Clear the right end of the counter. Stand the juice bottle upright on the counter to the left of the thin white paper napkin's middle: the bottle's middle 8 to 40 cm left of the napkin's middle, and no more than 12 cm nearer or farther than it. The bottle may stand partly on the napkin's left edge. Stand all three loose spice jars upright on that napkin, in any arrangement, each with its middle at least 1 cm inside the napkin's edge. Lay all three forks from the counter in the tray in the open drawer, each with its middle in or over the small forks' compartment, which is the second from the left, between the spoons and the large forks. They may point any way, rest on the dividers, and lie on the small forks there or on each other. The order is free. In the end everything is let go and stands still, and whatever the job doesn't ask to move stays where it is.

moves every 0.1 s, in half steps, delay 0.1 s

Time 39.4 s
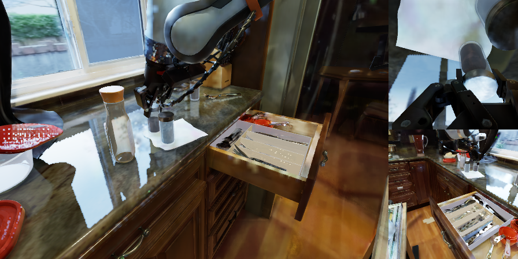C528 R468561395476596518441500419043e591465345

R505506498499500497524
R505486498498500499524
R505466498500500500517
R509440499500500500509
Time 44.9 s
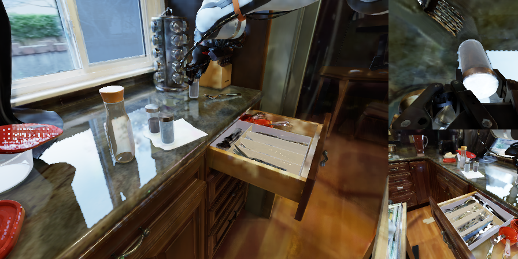C528 R498558474475595519441501419044e595480374

R503456499
R504478495
R507492494
R507494494
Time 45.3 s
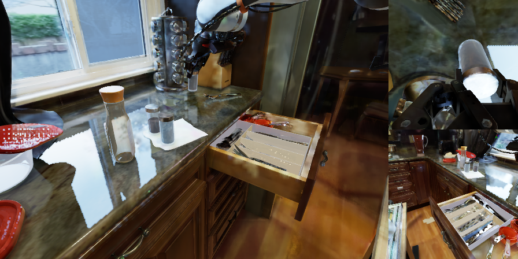C528 R497552475472594521441501419044e596478373

R507494494
R507494494
R507494494
R507496494
R507496492
R507500494
R507500494
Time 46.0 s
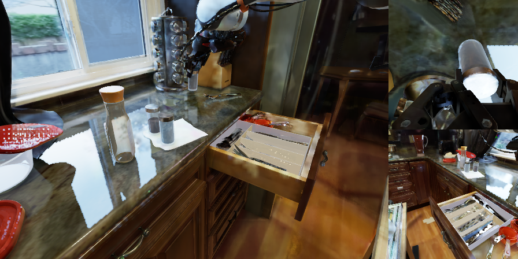C528 R497551475472594521441501419044e596478373

R503502497
hold
hold
hold
